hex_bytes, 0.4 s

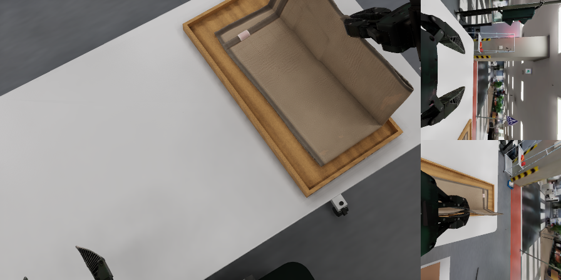R 277 793 533, -38 72 58, 84 0 55, 9. L -279 827 90, -53 4 85, 85 -1 53, 94. Camera 995, 0 94 34, 100 0 0

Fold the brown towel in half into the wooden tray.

7F47F8805800800800FFF800800800800800800000
